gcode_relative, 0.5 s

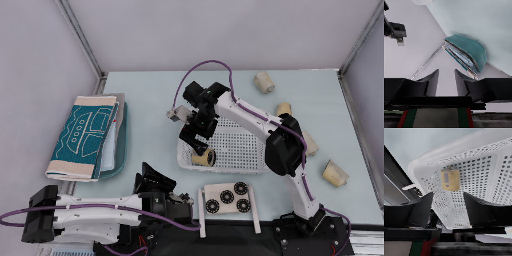R 289 14 122, -8 35 -93, 91 -36 -21, 82. L 167 206 191, 89 13 -44, -43 55 -71, 45. Camera -171 24 959, 54 3 -84, -5 -100 -6

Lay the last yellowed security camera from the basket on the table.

T1 G91 G1 X1.1 Y0.9 Z-5.5 A0.3 B0.0 C0.4 S82.3
T2 G91 G1 X0.8 Y3.6 Z0.7 A0.0 B-0.4 C0.4 S44.9
